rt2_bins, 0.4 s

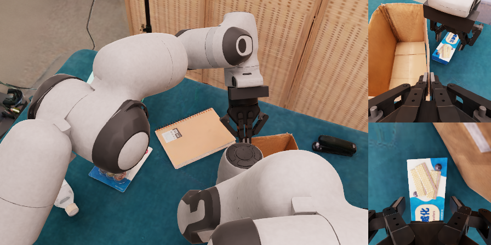R 404 -54 46, -1 1 -100, 3 -100 -1, 72. L 582 -27 152, -57 -35 -74, -52 86 0, 3. Camera -1 -119 1001, 55 25 -80, 42 -91 0

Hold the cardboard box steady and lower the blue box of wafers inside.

0 128 128 128 127 128 129 159 128 128 128 128 128 128 255
